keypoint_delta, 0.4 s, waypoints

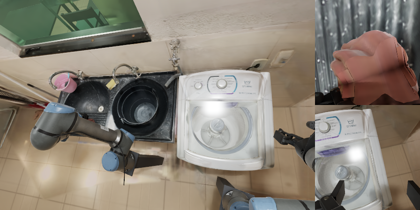R 318 682 82, 14 87 48, 95 2 -31, 87. L -980 1145 283, -2 98 -17, -8 -17 -98, 72. Camera 1120, -26 91 32, 96 28 0

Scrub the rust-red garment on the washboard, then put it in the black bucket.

R500500500496500501504500499 L501500493504507537497493459
